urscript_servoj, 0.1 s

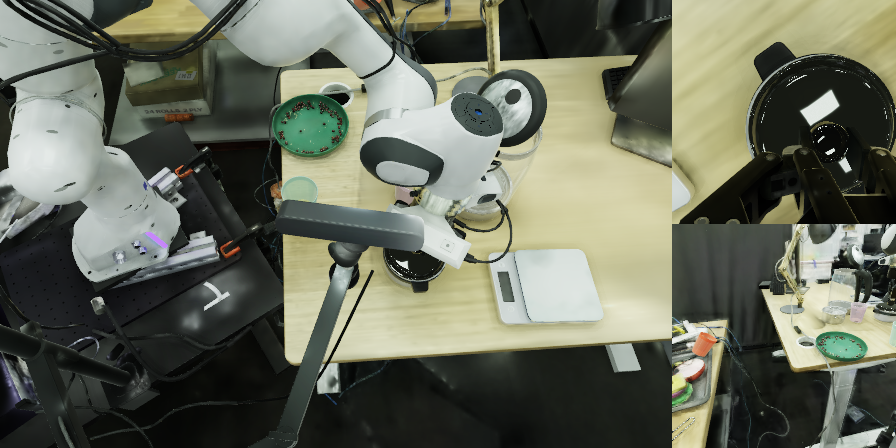R joints -23 21 -18 -120 4 137 -68, 427 -386 90, -8 -4 -100, -43 90 0, 30. Camera 108 -578 836, 26 38 -89, 83 -55 1
servoj([-0.4000, 0.3634, -0.3168, -2.0884, 0.0675, 2.3882, -1.1915])
rq_move(170)

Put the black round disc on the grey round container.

servoj([-0.3971, 0.3453, -0.3206, -2.0858, 0.0599, 2.3688, -1.1896])
rq_move(112)
